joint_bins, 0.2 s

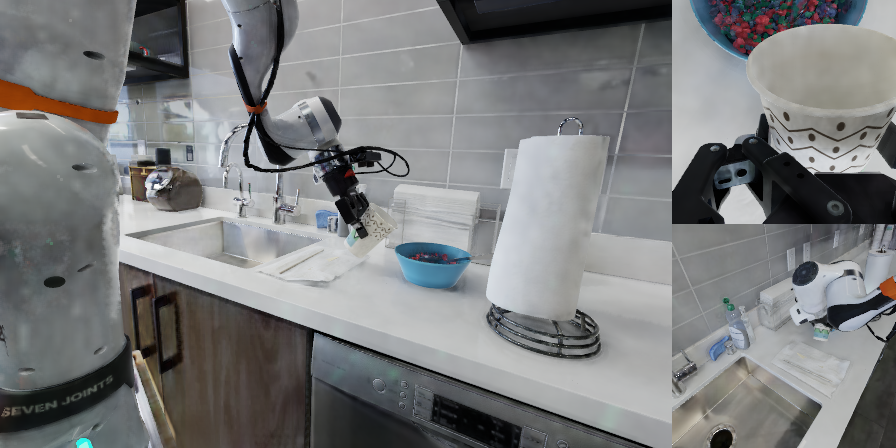R joints 3 12 21 -121 -47 125 -66, 572 116 273, 26 -48 -83, -88 -48 0, 75. Camera 19 -429 460, 62 75 -21, 78 -63 3

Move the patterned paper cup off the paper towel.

114 117 126 114 169 146 90 217
